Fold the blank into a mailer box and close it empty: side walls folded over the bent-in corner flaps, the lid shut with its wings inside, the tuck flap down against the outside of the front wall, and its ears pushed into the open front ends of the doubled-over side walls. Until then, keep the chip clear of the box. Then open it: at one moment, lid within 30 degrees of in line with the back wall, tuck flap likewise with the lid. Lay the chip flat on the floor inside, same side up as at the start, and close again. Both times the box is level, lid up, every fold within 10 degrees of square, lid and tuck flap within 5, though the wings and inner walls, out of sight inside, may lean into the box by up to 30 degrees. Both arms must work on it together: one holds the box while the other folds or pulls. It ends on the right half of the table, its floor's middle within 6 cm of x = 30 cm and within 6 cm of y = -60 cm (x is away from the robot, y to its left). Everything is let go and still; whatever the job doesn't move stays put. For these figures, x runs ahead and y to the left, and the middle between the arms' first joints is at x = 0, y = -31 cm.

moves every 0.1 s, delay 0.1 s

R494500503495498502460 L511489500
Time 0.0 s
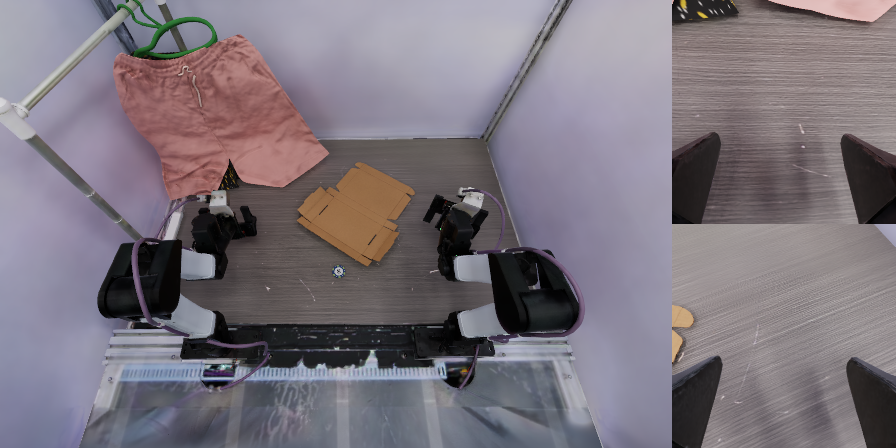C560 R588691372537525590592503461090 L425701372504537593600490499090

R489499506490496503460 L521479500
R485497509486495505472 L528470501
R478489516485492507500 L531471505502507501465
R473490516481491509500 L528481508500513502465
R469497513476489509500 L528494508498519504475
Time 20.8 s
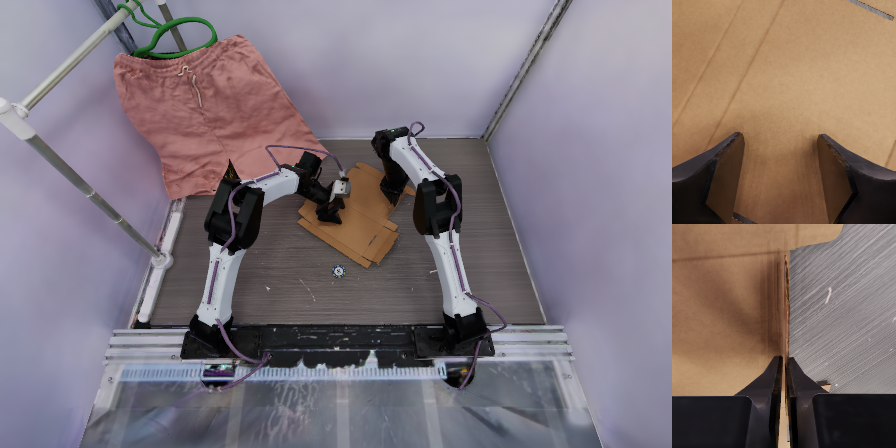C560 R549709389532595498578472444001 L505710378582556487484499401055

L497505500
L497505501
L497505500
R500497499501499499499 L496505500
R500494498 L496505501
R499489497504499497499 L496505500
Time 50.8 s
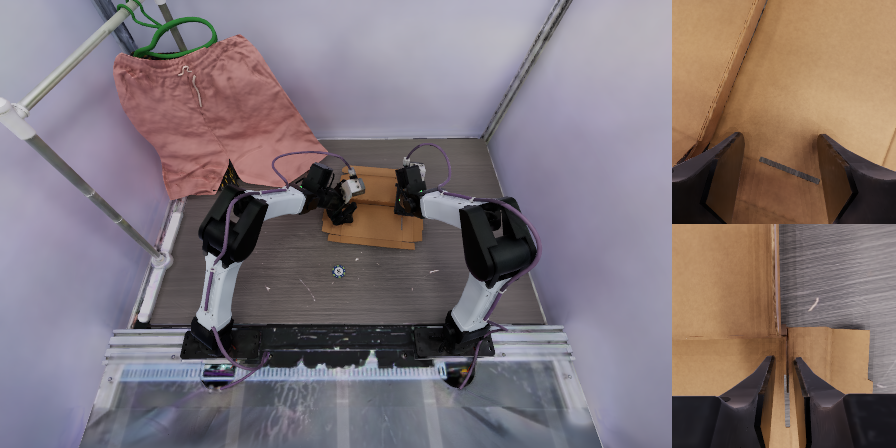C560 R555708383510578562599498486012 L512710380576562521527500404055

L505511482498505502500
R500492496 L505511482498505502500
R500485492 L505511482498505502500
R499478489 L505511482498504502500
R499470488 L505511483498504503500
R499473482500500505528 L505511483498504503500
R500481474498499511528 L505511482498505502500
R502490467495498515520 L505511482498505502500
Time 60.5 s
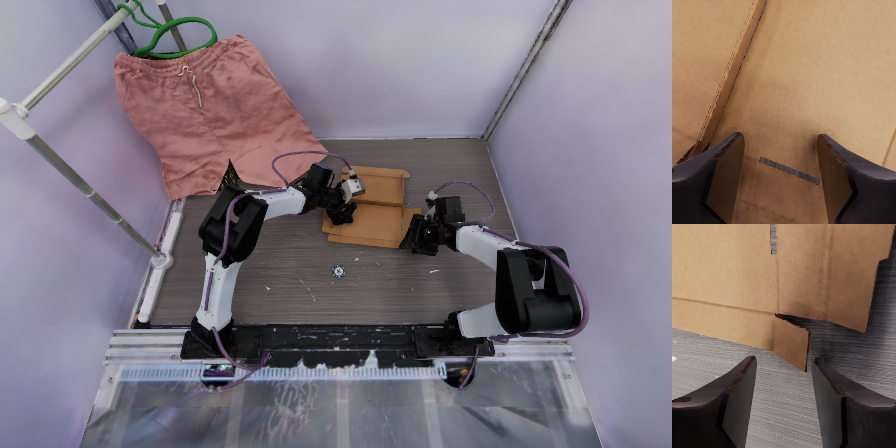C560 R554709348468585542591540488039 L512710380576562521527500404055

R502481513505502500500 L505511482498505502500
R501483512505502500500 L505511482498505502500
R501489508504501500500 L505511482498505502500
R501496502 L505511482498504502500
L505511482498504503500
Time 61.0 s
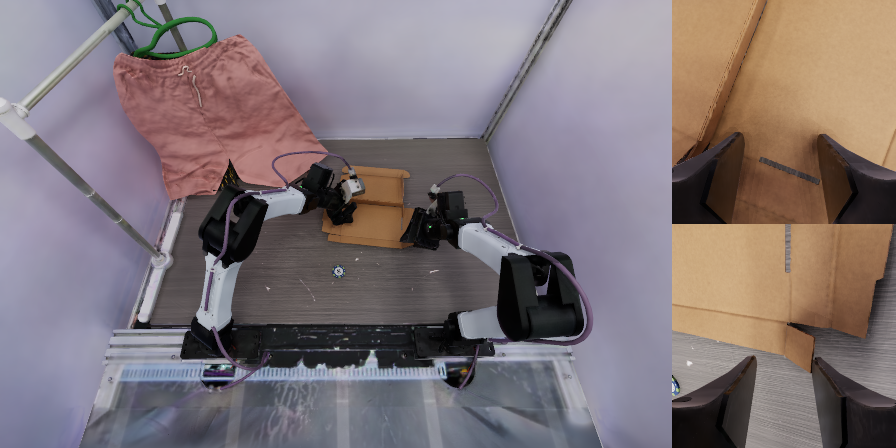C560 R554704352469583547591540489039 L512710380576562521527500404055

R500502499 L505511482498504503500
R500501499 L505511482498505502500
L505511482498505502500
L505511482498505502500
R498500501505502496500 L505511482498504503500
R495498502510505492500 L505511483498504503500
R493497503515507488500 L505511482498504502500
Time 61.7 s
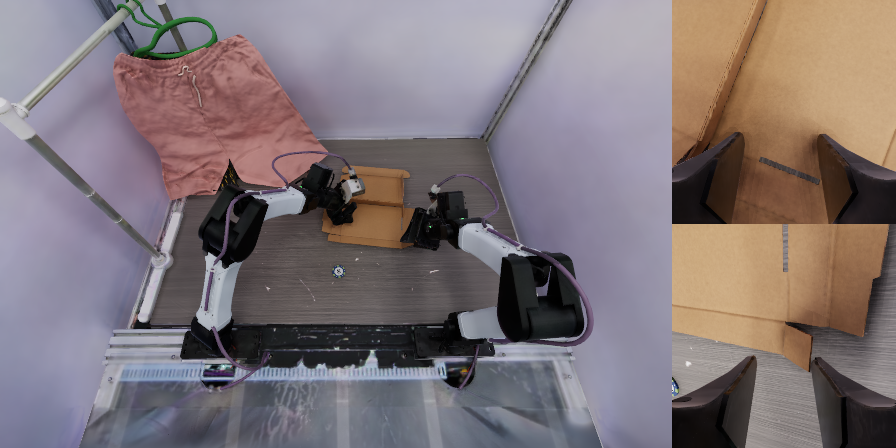C560 R554704352472583549592538488039 L512710380576562521527500404055

R493498504517508487500 L505511482498505502500
R496501506518509486500 L505511482498505502500
R500503508518510486500 L505511482498505502500
R501504508519509486500 L505511482498504503500
R501502509520509486500 L505511483498504503500
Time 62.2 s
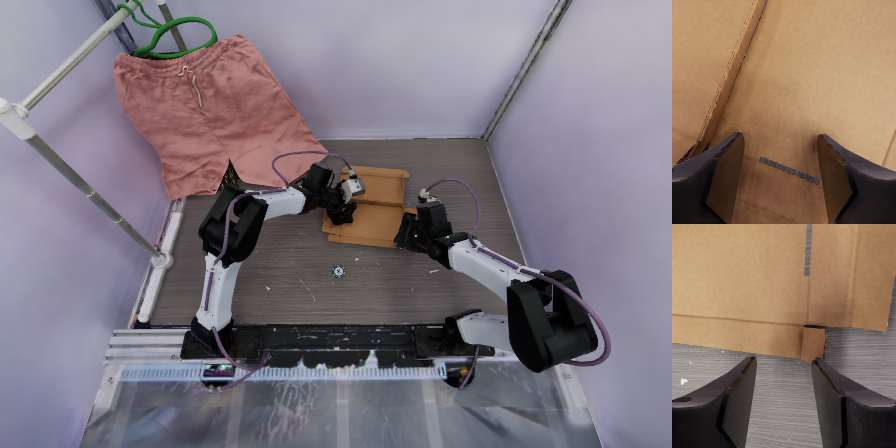C560 R549704352487576564597524492039 L512710380576562521527500404055

R501499510521509487500 L505511483498504502500
R501497511521509487500 L505511482498505502500
R506498510522509487476 L505511482498505502500
R510501508522508487476 L505511482498505502500
R515505505521507487483 L505511482498504503500
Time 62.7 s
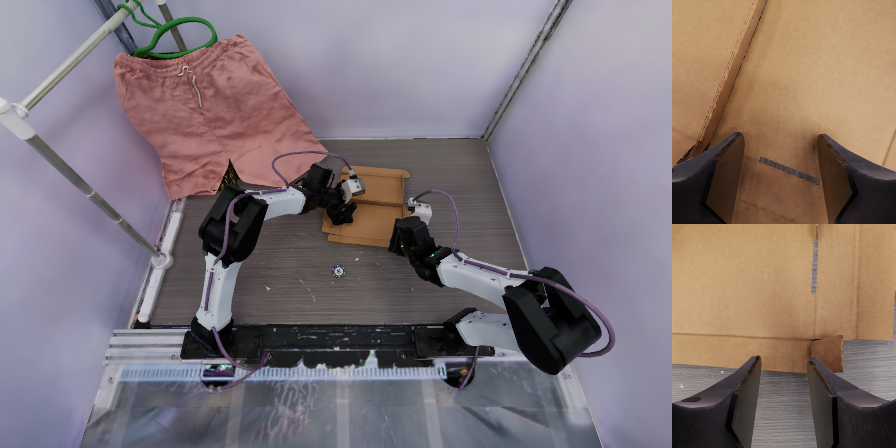C560 R547704353500560580599512491016 L512710380576562521527500404055

R516504504521506486500 L505511483498504503500
R514499506522505486500 L505511483498504502500
R512496506523505487500 L505511482498505502500
R510493506518504491500 L505511482498505502500
R509490505514504495500 L505511482498505502500
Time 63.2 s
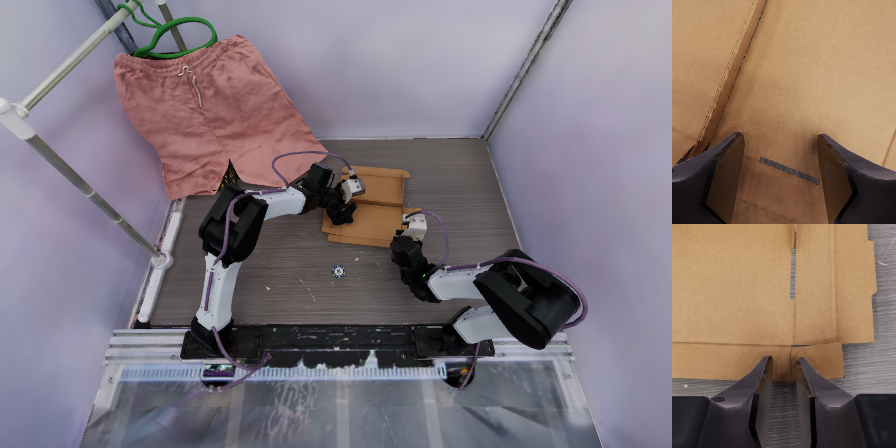C560 R551708353510544589600497491016 L512710380576562521527500404055

R507487505510504498500 L505511482498504503500
R506492502507503499500 L505511483498504503500
R506498498503502498500 L505511483498504502500
R505501497502501498500 L505511482498505502500
R505503496 L505511482498505502500
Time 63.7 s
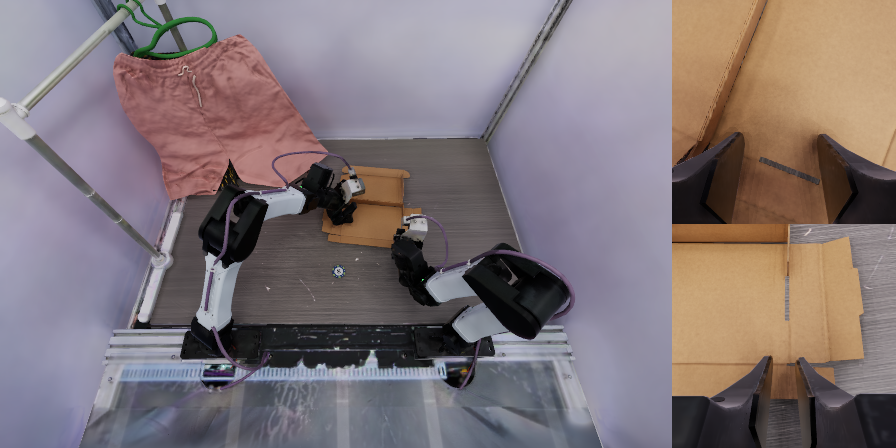C560 R552704355512536593599498488016 L512710380576562521527500404055

R503504497 L505511482498505502500
R502502499 L505511483498504503500
R500501500 L505511483498504503500
L505511482498504502500
L505511482498505502500
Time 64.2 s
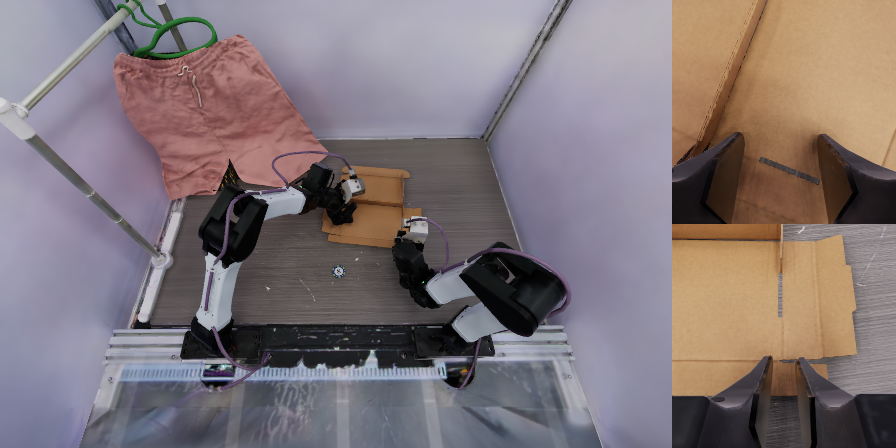C560 R552705355513535593599497487016 L512710380576562521527500404055

L505511482498505502500
L505511482498505502500
R499495499497501503500 L505511482498504503500
R499489499494502507500 L505511483498504503500
R498483499492503510500 L505511483498504503500
R495478501491504514500 L505511482498505502500
R495488501489508516520 L505511482498505502500
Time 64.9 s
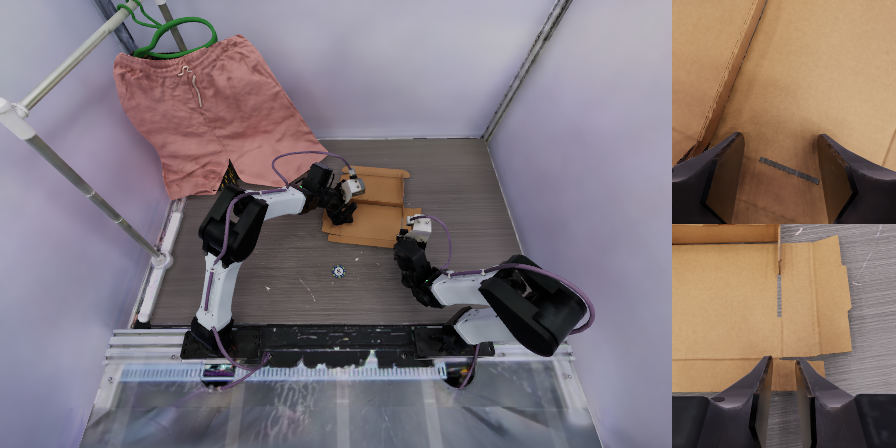C560 R552699355513537592599504485016 L512710380576562521527500404055

R496501496486512518520 L505511482498505502500
R497508494485515520514 L505511482498505503500
R498507494487517522500 L505511483498504503500
R498504496488519523500 L505511483498504503500
R498502496489520524500 L505511482498505502500
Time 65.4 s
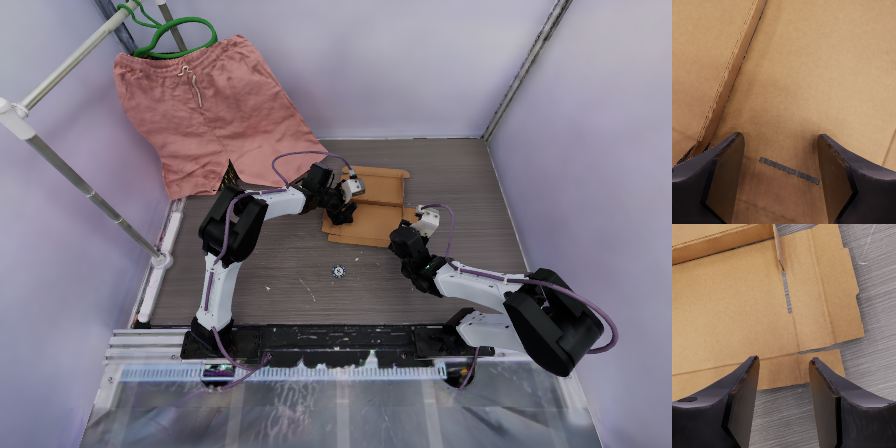C560 R551699354517551584592521468035 L512710380576562521527500404055

R498501497489521524500 L505511482498505502500
R498502496489521524500 L505511482498505502500
R499503495489521524500 L505511482498504503500
R499503494489521524500 L505511483498504503500
R498503494489521524500 L505511482498505502500
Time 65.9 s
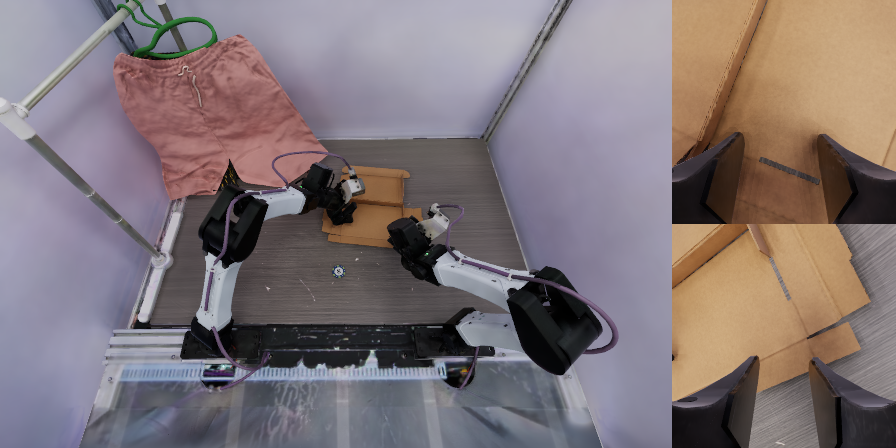C560 R550700353521564574574539445035 L512710380576562521527500404055

R498502495489521524500 L505511482498505502500
R497502494489521525500 L505511482498505502500
R497501494489521525500 L505511483498504503500
R497501493489521525500 L505511483498504503500
R496501494489521524500 L505511482498504503500
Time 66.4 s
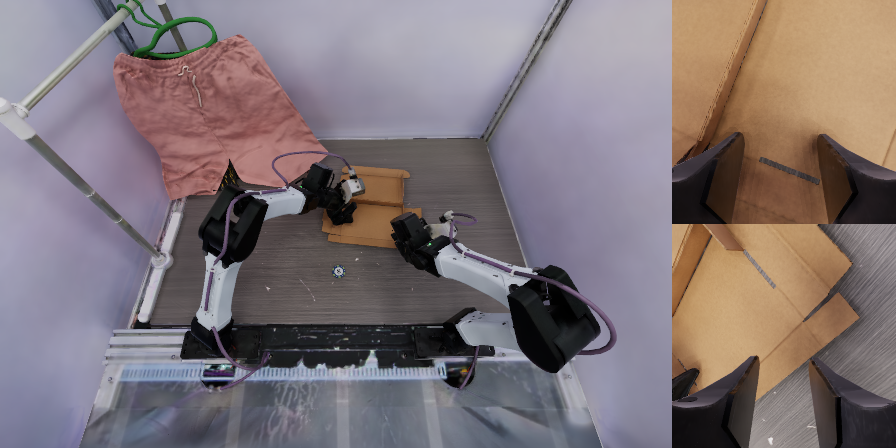C560 R549701351519576562547549426035 L512710380576562521527500404055

R496501493489521524500 L505511482498505502500
R495501493489521524500 L505511482498505502500
R495500493489521525500 L505511482498505502500
R495500493489521525500 L505511482498504503500
R496502496491518520500 L505511482498504503500
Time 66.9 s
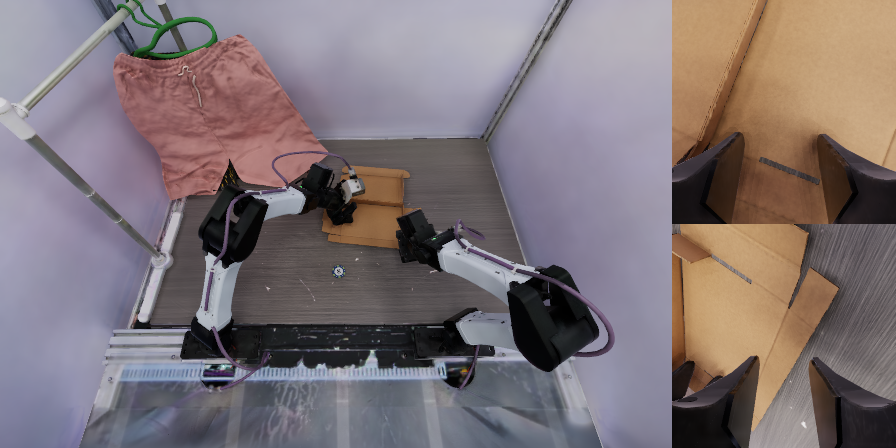C560 R548703349512585551515549414035 L512710380576562521527500404055

R496503498493514515500 L505511482498504502500
R497505499495511511500 L505511482498505502500
R499506499496509508500 L505511482498505502500
R500506500497509507500 L505511482498505502500
R501508500497508507500 L505511482498504503500
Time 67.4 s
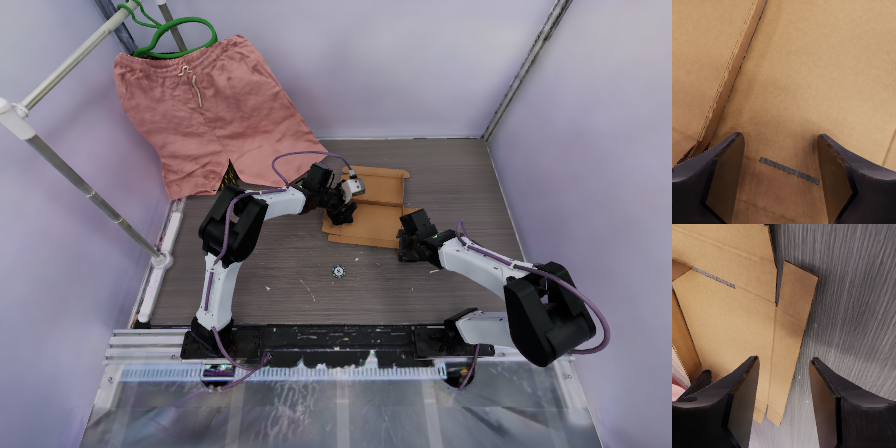C560 R547705349508588546499547412035 L512710380576562521527500404055

R501508499496507506500 L505511483498504503500
R502507497496505505500 L505511482498504503500
R501504497497503504500 L505511482498505502500
R501503497497503503500 L505511482498505502500
R502503496497502502500 L505511482498505502500
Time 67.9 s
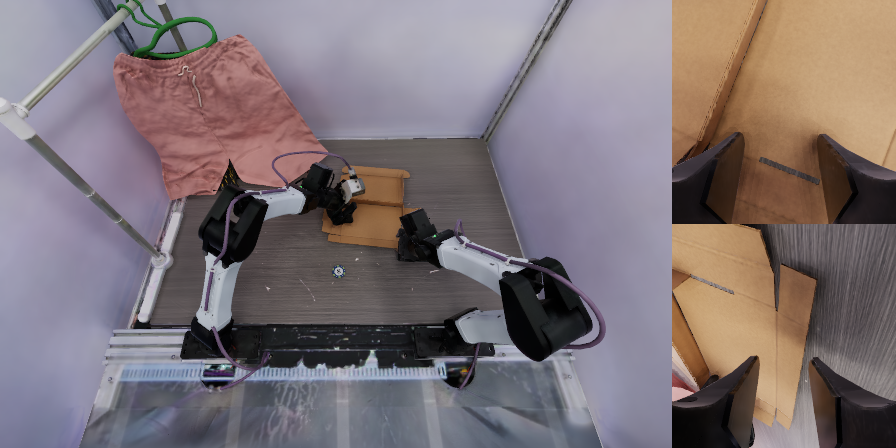C560 R547706350507589546493546412035 L512710380576562521527500404055

R502503495497502502500 L505511482498504503500
R502503495497502502500 L505511483498504503500
R502503495497501501500 L505511482498505502500
R501503496 L505511482498505502500
R501502496 L505511482498505502500
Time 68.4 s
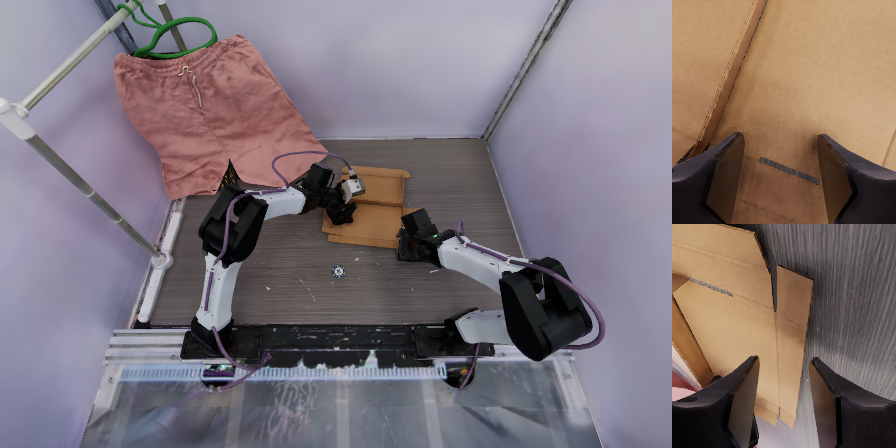C560 R547706350505589545490545411035 L512710380576562521527500404055

R501502497 L505511482498504503500
R501501498 L505511483498504503500
L505511482498504502500
L505511482498505502500
L505511482498505502500
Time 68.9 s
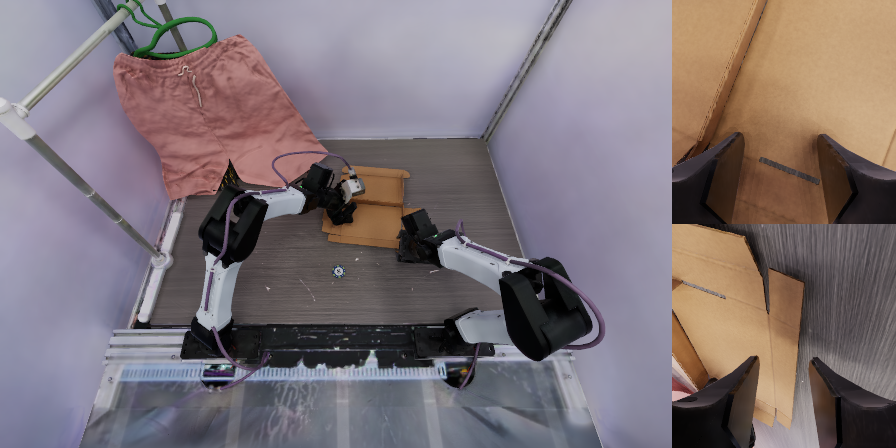C560 R548707349506590543491543410035 L512710380576562521527500404055

L505511482498505502500
L505511482498504503500
R500502503500501500500 L505511482498504503500
R500504505499501500500 L505511482498505502500
R501506507498501500500 L505511482498505502500
R500503508 L505511482498505502500
R498499510 L505511482498504503500
R495497511503500502500 L505511483498504503500
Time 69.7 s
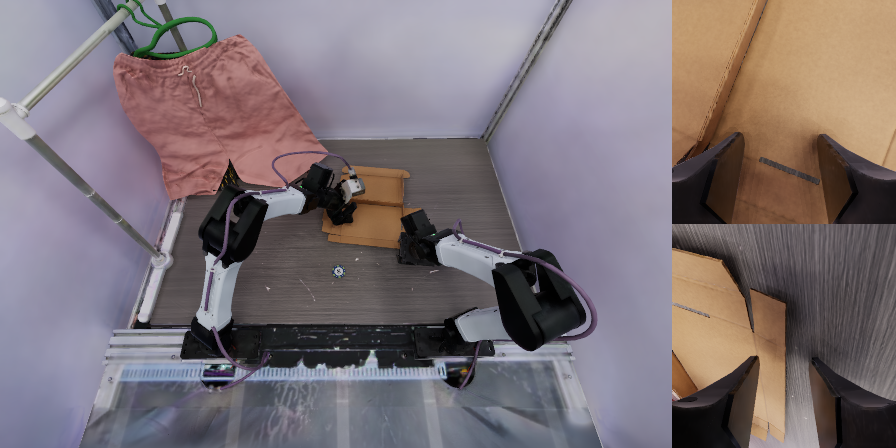C560 R549711348508592538490539408035 L512710380576562521527500404055

R495498511503500502500 L505511482498504503500
R496500510503500502500 L505511482498505502500
R497500508 L505511482498505502500
R498500507 L505511482498505502500
R498500505 L505511482498504503500
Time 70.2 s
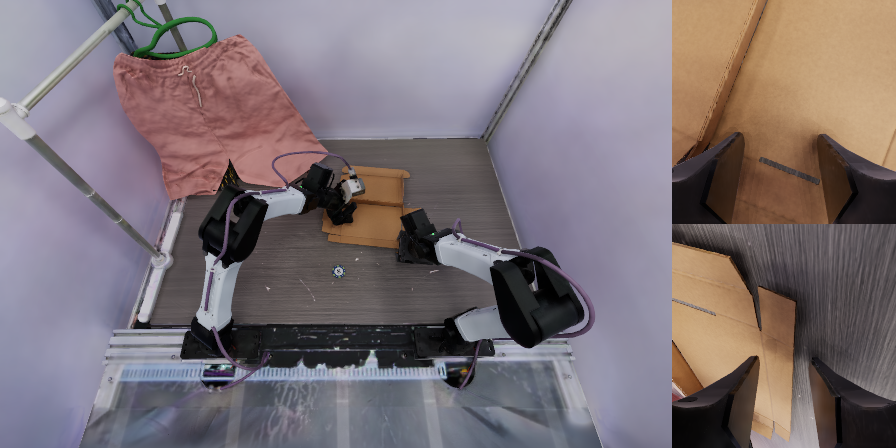C560 R548711350507591540489541409035 L512710380576562521527500404055

R499500504 L505511483498504503500
R499500504 L505511482498504503500
R499500503 L505511482498505502500
R499500503 L505511482498505502500
R499500502 L505511482498505502500
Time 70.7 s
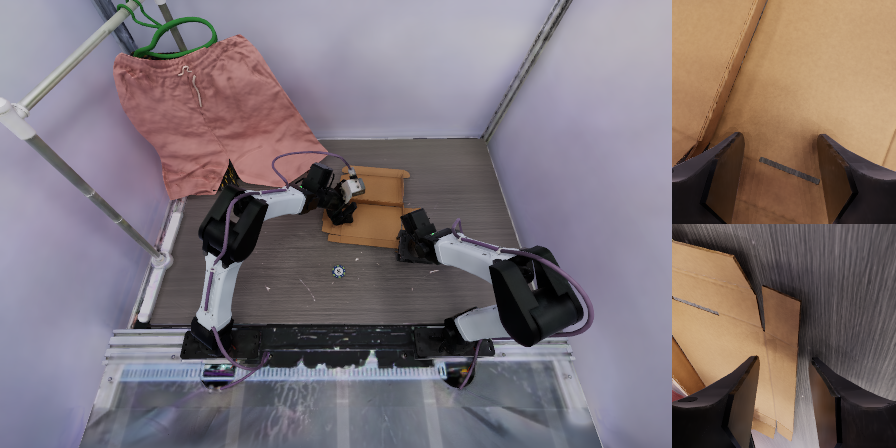C560 R548711350506591541489541410035 L512710380576562521527500404055

L505511482498504503500
L505511483498504503500
R500500504 L505511482498504503500
R501500506 L505511482498505502500
R501500508 L505511482498505502500
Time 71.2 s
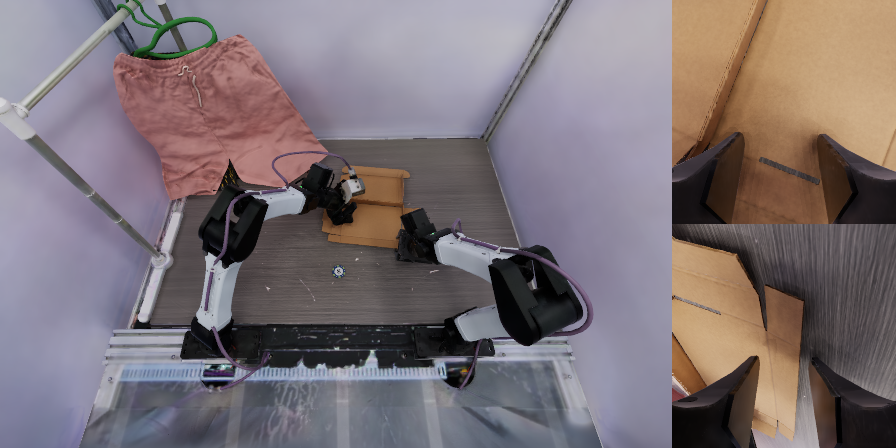C560 R548711351506591541488541410035 L512710380576562521527500404055

R501500509 L505511482498505502500
R501500506 L505511482498504503500
R501500504 L505511483498504503500
R501496502 L505511482498505502500
R501491502 L505511482498505502500
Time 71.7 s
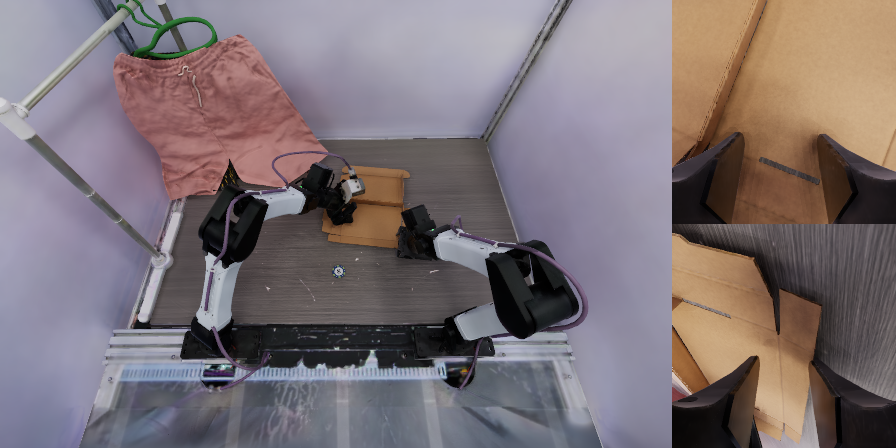C560 R548711353505591541488541410035 L512710380576562521527500404055

R501488504 L505511482498505502500
R501486506 L505511482498504503500
R500486507 L505511482498504503500
R499487507 L505511482498504503500
R499489506 L505511482498505502500
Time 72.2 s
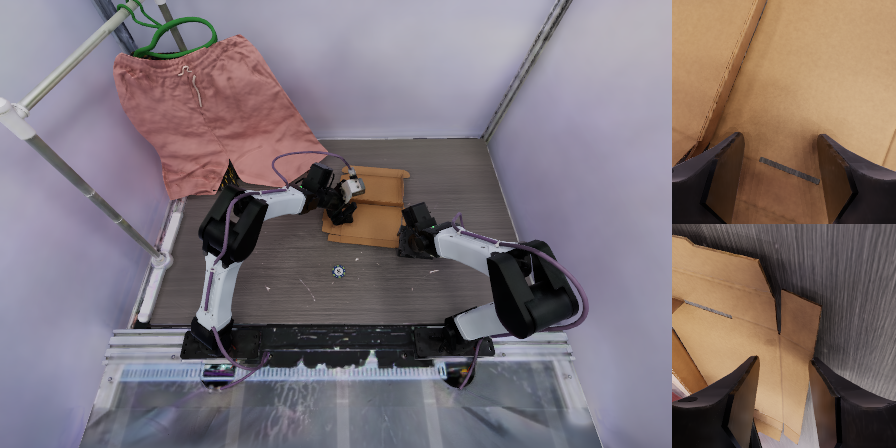C560 R549710353507592539489539409035 L512710380576562521527500404055

R498489507 L505511482498505502500
R498489507503500501500 L505511482498505502500
R498489507503500501500 L505511482498505503500
R498490507503500501500 L505511483498504503500
R498491506503500501500 L505511483498504503500
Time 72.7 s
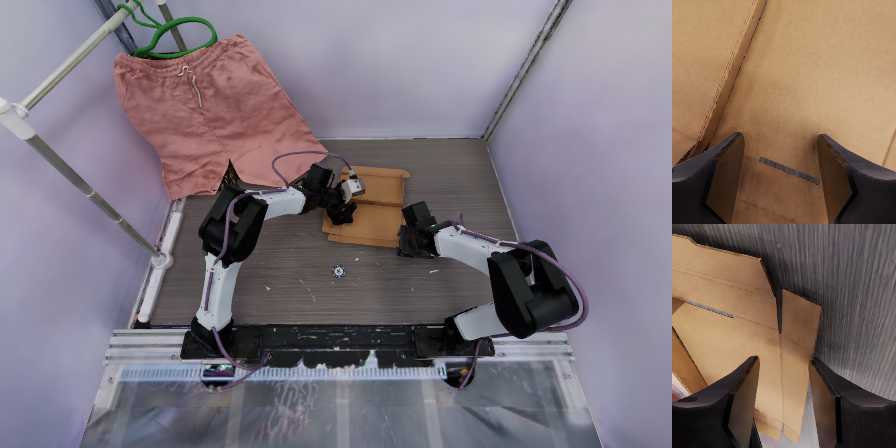C560 R549709353507592538490539408035 L512710380576562521527500404055

R498492506503500501500 L505511482498505502500
R498493505503500501500 L505511482498505502500
R499494505503500501500 L505511482498505502500
R499496503 L505511482498504503500
R500499502 L505511482498504503500
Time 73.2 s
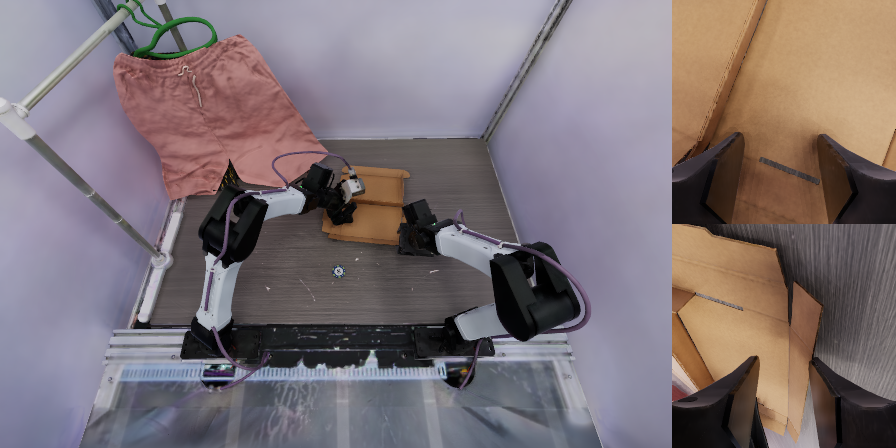C560 R549707354506591540489540409035 L512710380576562521527500404055

L505511482498504503500
L505511482498505502500
L505511482498505502500
L505511482498505502500
L505511482498504503500
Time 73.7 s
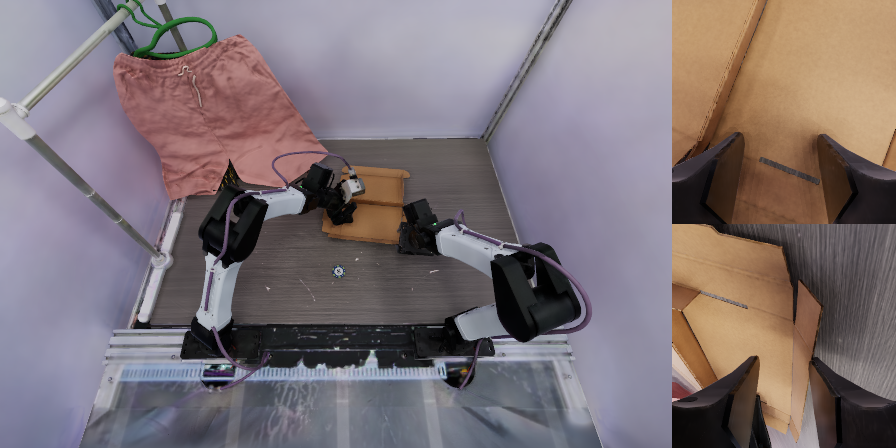C560 R548707355506591541489541410035 L512710380576562521527500404055

R500502499 L505511482498504503500
R500502498 L505511482498504503500
R500502498 L505511482498505502500
R500502498 L505511482498505502500
R501502502497500500500 L505511482498505502500
R502502507495500500500 L505511482498504503500
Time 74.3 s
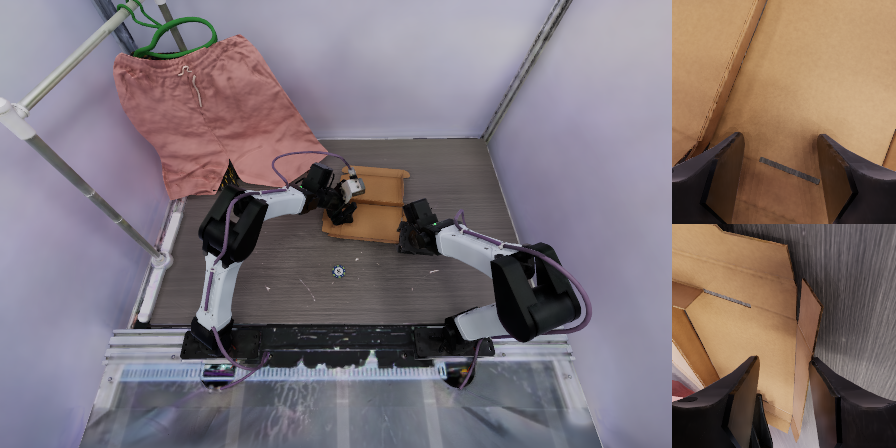C560 R548707355506591541489542410035 L512710380576562521527500404055

R502502509491500500500 L505511482498504503500
R501504508488500501500 L505511482498505503500
R501505503485499501500 L505511482498505502500
R501507498483499501500 L505511482498505502500
R501509494481499501500 L505511482498505502500
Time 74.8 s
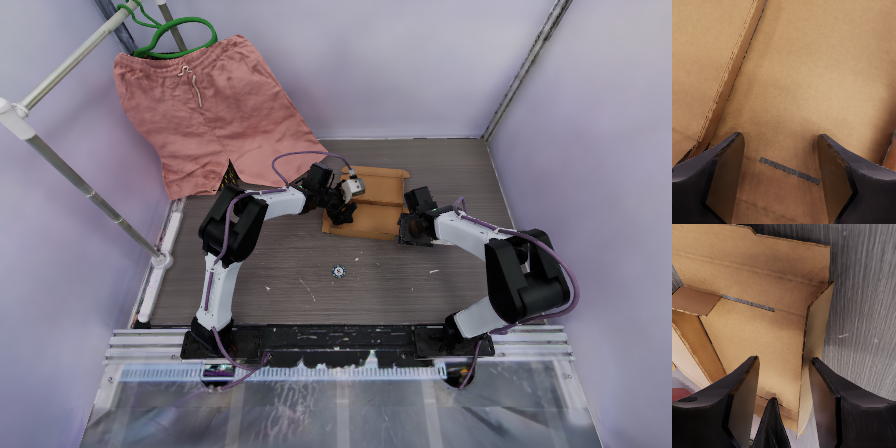C560 R549705362504594534487534407035 L512710380576562522527500404055

R500509491479499501500 L505511482498505503500
R501510488478498501500 L505511482498504503500
R501510486477498501500 L505511482498504503500
R501510484477498502500 L505511482498505502500
R501510482476499502500 L505511482498505502500
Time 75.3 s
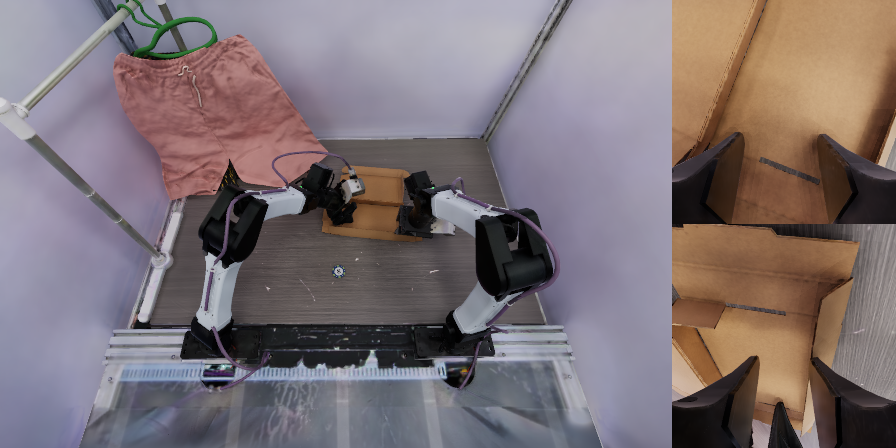C560 R548706365502598518487518403035 L512710380576562522527500404055

R501509480480499501500 L505511482498505502500
R501508478484499500500 L505511482498505503500
R506507473486499500483 L505511482498504503500
R511506470487499500483 L505511482498504503500
R515507468486499500487 L505511482498505502500
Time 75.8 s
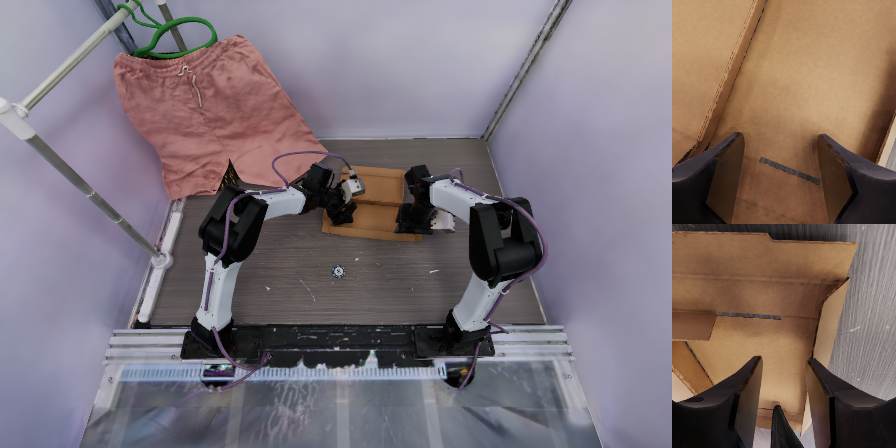C560 R549707364500600508487508401019 L512710380576562522527500404055

R516507467487499500500 L505511482498505502500
R512506467488499500500 L505511482498505502500
R511506468489498500500 L505511482498504503500
R510504471490498500500 L505511482498504503500
R511503472491498500500 L505511482498504503500
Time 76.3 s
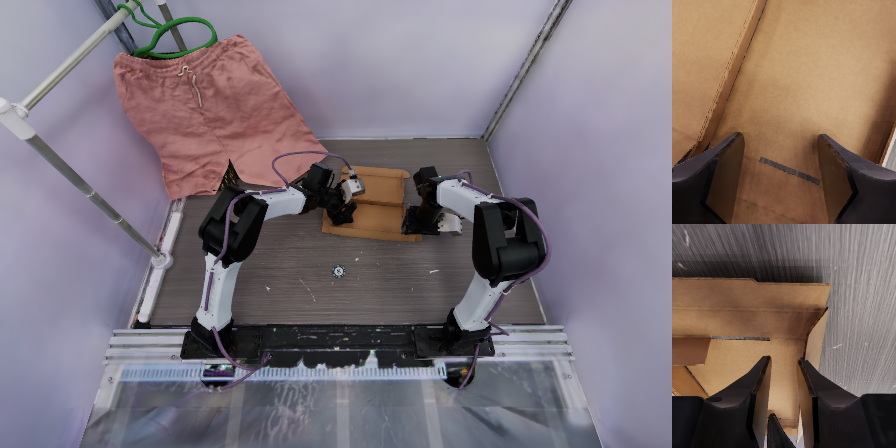C560 R554708361500600504487504401018 L512710380576562521527500404055

R511503473491499500500 L505511482498505502500
R511503473491499500500 L505511482498505502500
R510502475492499500500 L505511482498505502500
R508502476492499500500 L505511482498504503500
R505502476492499500500 L505511482498504503500
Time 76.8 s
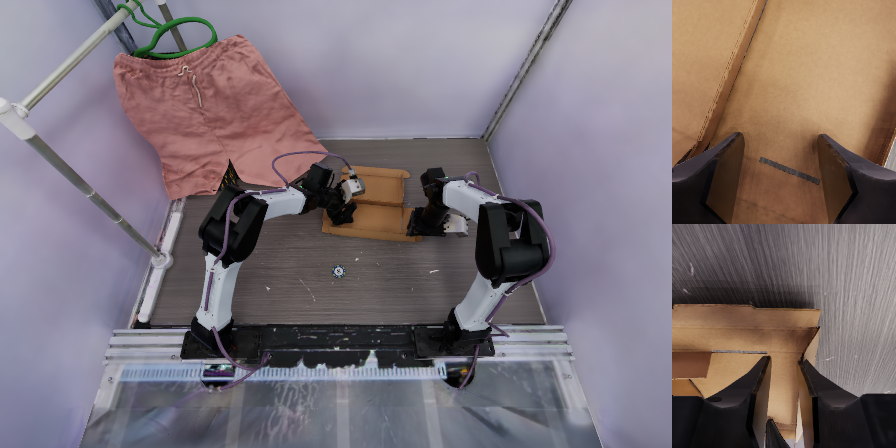C560 R558708360500600503487503401018 L512710380576562521527500404055

R502502477492499500500 L505511482498505503500
R501502477492499500500 L505511482498505502500
R500502477492499500500 L505511482498505502500
R500502477492499500500 L505511482498505503500
R500502480493500500500 L505511482498504503500
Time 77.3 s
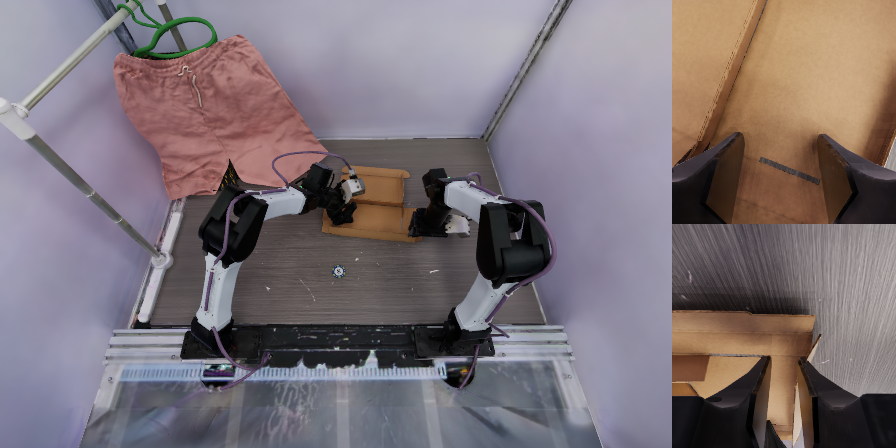C560 R559708358500600501488501401018 L512710380576562521527500404055

R500501485495500500500 L505511482498504503500
R500500492497500500500 L505511482498505502500
R500500497 L505511482498505502500
L505511482498505503500
L505511482498504503500
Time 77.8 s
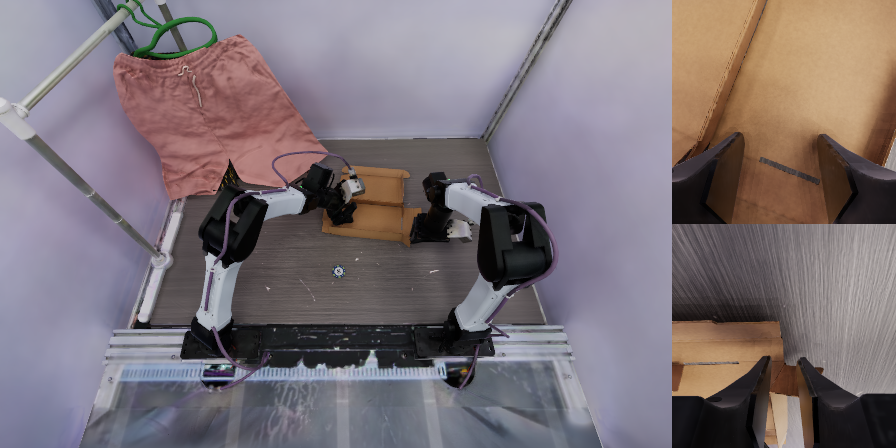C560 R559708354501600495488496401018 L512710380576562521527500404055

R499500502 L505511482498504503500
L505511482498505502500
R499500502 L505511482498505502500
L505511482498505503500
L505511482498504503500
L505511482498504503500
R500500502 L505511482498505502500
L505511482498505503500
L505511482498505502500
L505511482498505503500
L505511482498505502500
L505511482498505503500
L505511482498505502500
L505511482498505502500
R500491499500499500500 L505511482498505502500
R500482496499499500500 L505511482498504503500
R499474498 L505511482498504503500
R499466501501500500500 L505511482498505503500
R488472509502501500514 L505511482498505502500
R478483510501502500514 L505511482498505502500
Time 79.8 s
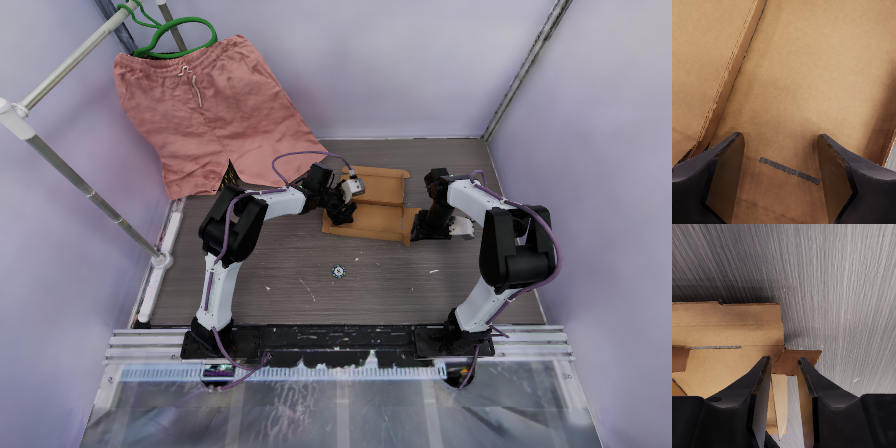C560 R559702355501600498487498401021 L512710380576562521527500404055

R468492511500501500510 L505511482498505503500
R464498511500500500500 L505511482498504503500
R475502508 L505511482498504503500
R486512505 L505511482498505502500
R494518505498501500500 L505511482498505502500
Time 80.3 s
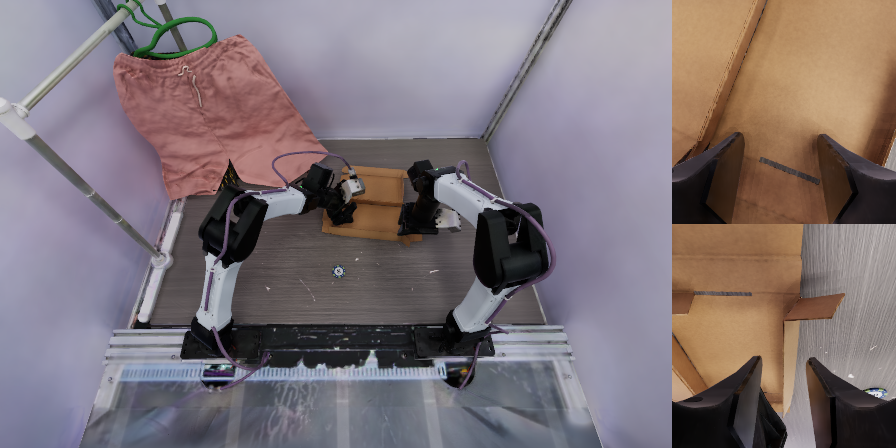C560 R548700358500600500489500401031 L512710380576562521527500404055

R496517505 L505511482498505502500
R497519503 L505511482498504503500
R498519500 L505511482498504503500
R499521496 L505511482498505503500
R499523494496500499500 L505511482498505502500
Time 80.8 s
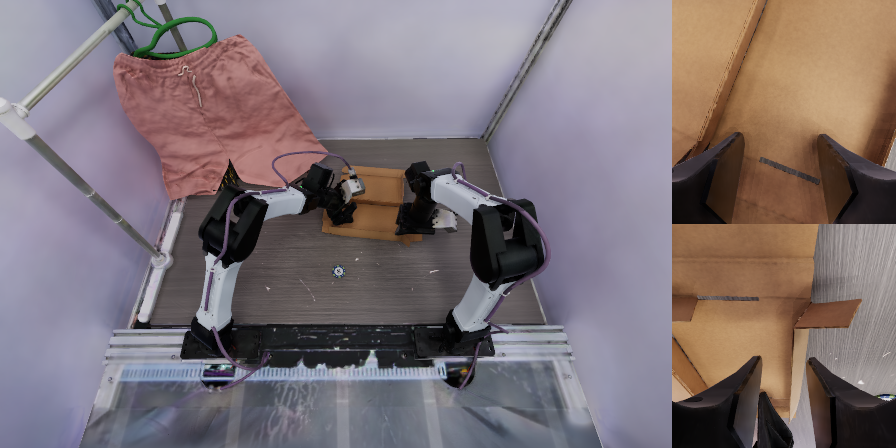C560 R548703360499600502489502401031 L512710380576562521527500404055

R499521494496500499500 L505511482498505502500
R499517495496500499500 L505511482498505502500
R499513495496500499500 L505511482498504503500
R499511494497500499475 L505511482498504503500
R499511492497500499475 L505511482498504503500
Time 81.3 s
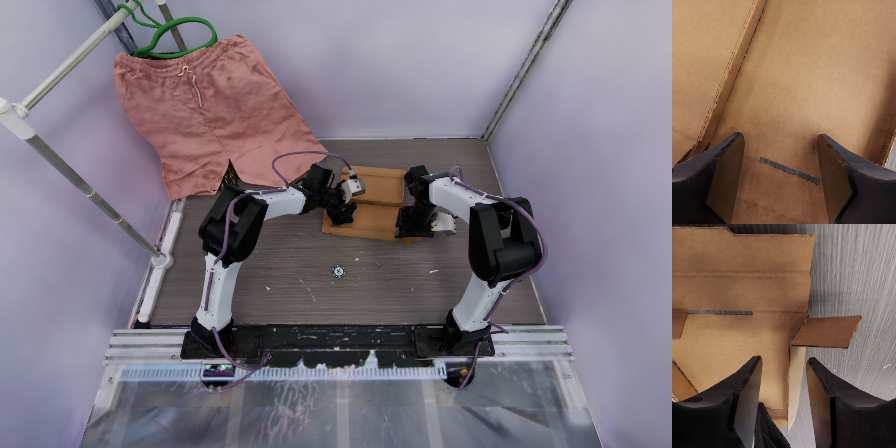C560 R548706360499600501489501401023 L512710380576562521527500404055

R499510490496500499484 L505511482498505502500
R498509489497500499500 L505511482498505502500
R498508488496500499500 L505511482498505503500
R498508486496500499500 L505511482498504503500
R498506487496500499500 L505511482498504503500
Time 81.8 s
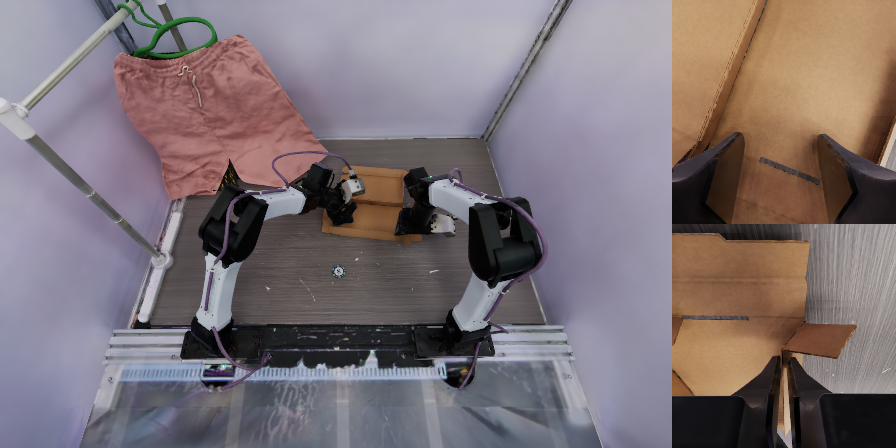C560 R548708358500600500489500401004 L512710380576562521527500404055

R498504490497500499500 L505511482498505503500
R498504490497500499500 L505511482498505503500
R498503491 L505511482498505502500
R499503490497500499500 L505511482498505502500
R498503491497499499500 L505511482498505503500
R499503491497499499500 L505511482498504503500
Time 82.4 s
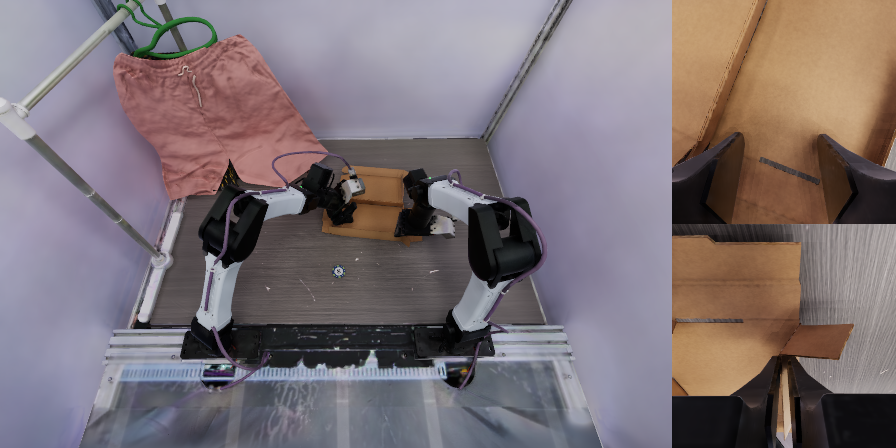C560 R547708358500600500488500401004 L512710380576562521527500404055

R499503492 L505511483498504503500
R501502494 L505511482498505503500
R502500497 L505511482498505502500
R502500499 L505511482498505502500
L505511482498505503500
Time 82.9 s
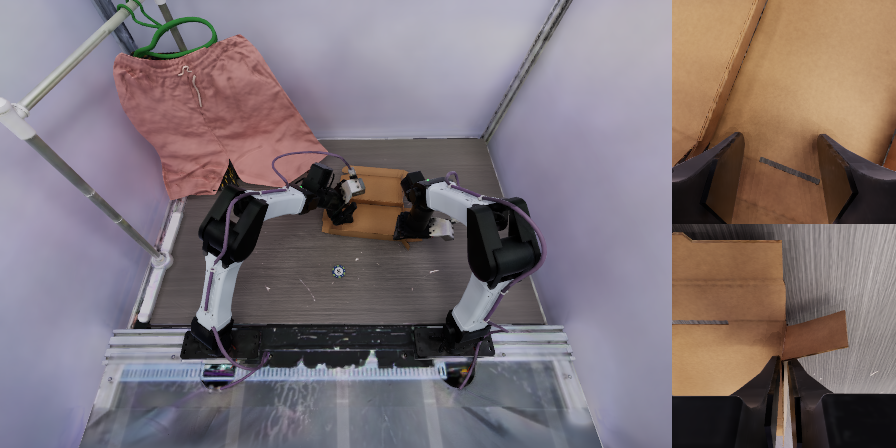C560 R547709356500600498489498401004 L512710380576562521527500404055

L505511482498504503500
L505511483498504503500
L505511482498505503500
R501499502 L505511482498505502500
R501499502 L505511482498505502500
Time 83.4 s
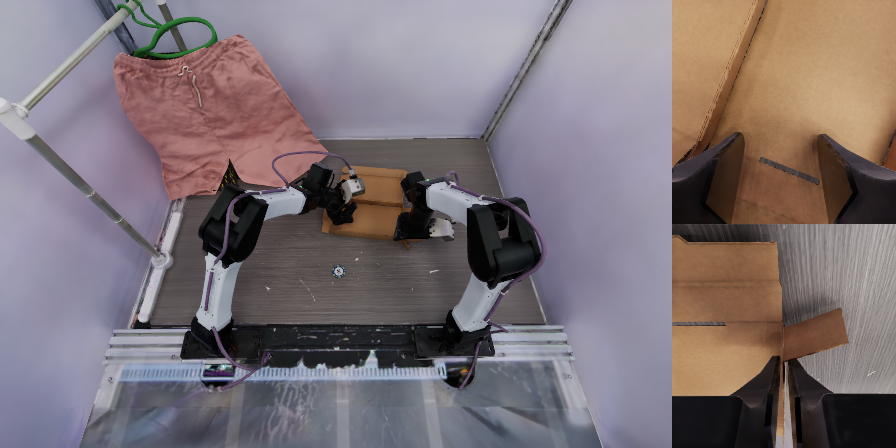C560 R547709355500600497489497401004 L512710380576562521527500404055

L505511482498505503500
L505511482498504503500
L505511482498504503500
L505511482498505502500
R500499502 L505511482498505502500
R500499502 L505511482498505503500
R500499502 L505511482498504503500
L505511482498504503500
L505511482498505502500
L505511482498505503500
L505511482498505503500
L505511482498504503500
R500500501501500500531 L505511482498505503500
R499500501501499500531 L505511482498505502500
R509500501501499500522 L505511482498505503500
R517499501 L505511482498505503500
